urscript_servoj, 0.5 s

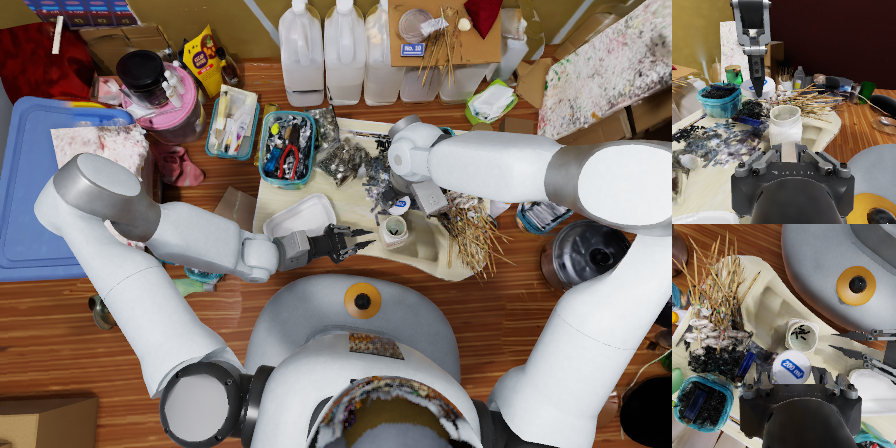R joints -122 -82 66 101 -21 39 -22, 416 -49 157, 1 -2 -100, -57 82 -2, 56. L joints 156 45 -57 -116 -61 -29 -18, 340 0 88, 36 -82 -45, -92 -40 0, 20. Camera 112 54 1128, 23 3 -97, 13 -99 0
servoj([-2.1299, -1.4357, 1.1451, 1.7663, -0.3650, 0.6736, -0.3879]) # right
rq_move(114) # right
servoj([2.7240, 0.7837, -0.9954, -2.0209, -1.0585, -0.4986, -0.3174]) # left
rq_move(205) # left

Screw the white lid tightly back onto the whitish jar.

servoj([-2.1978, -1.4458, 1.2313, 1.7101, -0.3693, 0.7142, -0.4379]) # right
rq_move(216) # right
servoj([2.7660, 0.7828, -1.0049, -1.9908, -1.0302, -0.5482, -0.3315]) # left
